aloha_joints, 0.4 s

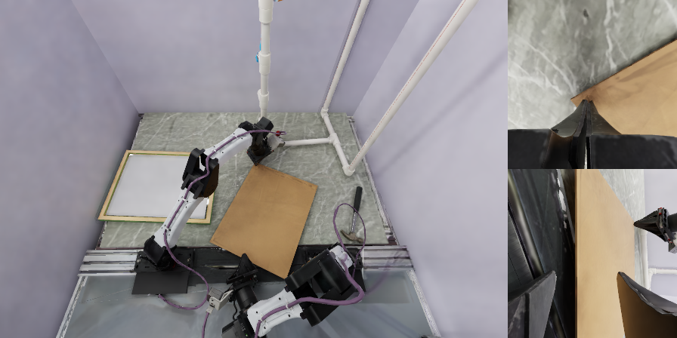R joints 120 123 67 -43 73 29, -14 30 44, 85 44 -29, 39 -18 90, 59. L joints -39 149 135 -59 7 21, 416 -36 20, 15 -28 -95, -87 -49 1, 0. Camera -123 6 855, 52 -3 -86, -2 -100 2
[-0.679, 2.597, 2.352, -1.036, 0.124, 0.359, 0.00, 2.095, 2.139, 1.170, -0.759, 1.277, 0.507, 0.66]

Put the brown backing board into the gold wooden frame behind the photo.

[-0.679, 2.627, 2.318, -1.052, 0.116, 0.356, 0.00, 2.044, 2.036, 0.988, -0.506, 1.283, 0.314, 0.66]
